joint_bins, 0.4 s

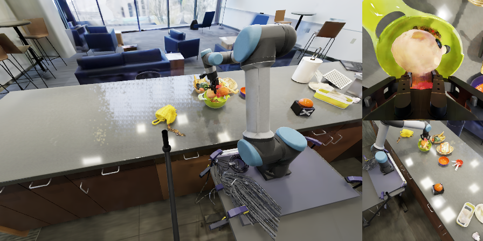R joints -181 -58 85 -100 -108 -43, 599 51 131, -30 -30 -91, 71 -71 0, 29. Camera -269 543 721, 71 -17 -68, -24 -97 0

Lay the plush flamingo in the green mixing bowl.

128 133 132 119 128 128 1
